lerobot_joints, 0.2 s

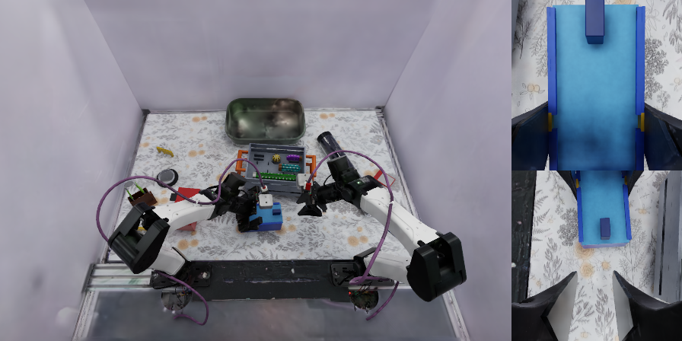R joints 24 67 46 -37 -51 -50, 188 -97 142, -1 84 -54, 100 0 -1, 40. L joints -40 81 38 -11 32 35, 195 48 50, 5 -72 -69, -100 -7 0, 82. Camera -196 38 975, 54 1 -84, 0 -100 -1
{"right_j1.pos": 23.5, "right_j2.pos": 67.2, "right_j3.pos": 46.3, "right_j4.pos": -37.1, "right_j5.pos": -51.2, "right_j6.pos": -50.0, "right_grip.pos": 42, "left_j1.pos": -40.4, "left_j2.pos": 81.2, "left_j3.pos": 38.3, "left_j4.pos": -10.6, "left_j5.pos": 31.6, "left_j6.pos": 35.3, "left_grip.pos": 87}

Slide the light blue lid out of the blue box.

{"right_j1.pos": 23.5, "right_j2.pos": 67.2, "right_j3.pos": 46.3, "right_j4.pos": -37.1, "right_j5.pos": -51.2, "right_j6.pos": -50.0, "right_grip.pos": 43, "left_j1.pos": -41.3, "left_j2.pos": 82.5, "left_j3.pos": 37.7, "left_j4.pos": -7.8, "left_j5.pos": 35.1, "left_j6.pos": 36.2, "left_grip.pos": 63}
